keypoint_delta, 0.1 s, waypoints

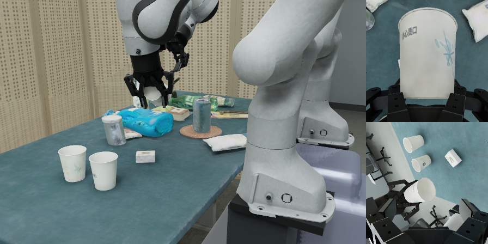R -48 147 1151, -26 55 -79, 56 75 34, 85. L -80 237 934, 14 96 24, 98 -10 -16, 48. Camera 428, 0 30 95, 100 0 0

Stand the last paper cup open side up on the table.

R483500447532465478492494489 L474491493516474557509470571
